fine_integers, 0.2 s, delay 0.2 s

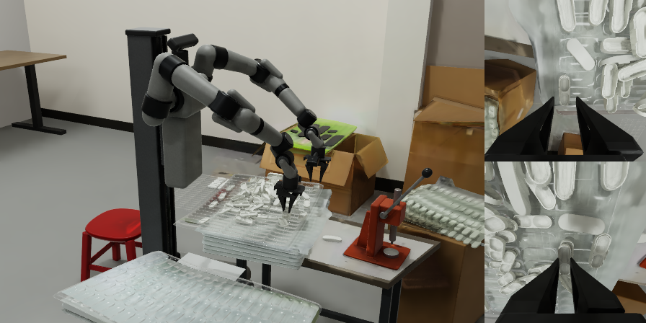R 406 -14 103, -8 -2 -100, 100 5 -8, 18. L 445 259 124, 0 -14 -99, -100 -2 0, 36. Camera 872 -1632 899, -35 87 -34, 93 37 0
40648,-1398,10289,-21364,-22370,1080,1753,44496,25939,12420,21706,-21237,1558,3606

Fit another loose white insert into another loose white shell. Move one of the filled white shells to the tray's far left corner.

40744,-1339,9758,-21358,-22402,1063,1120,44500,25940,12421,21697,-21244,1581,3678
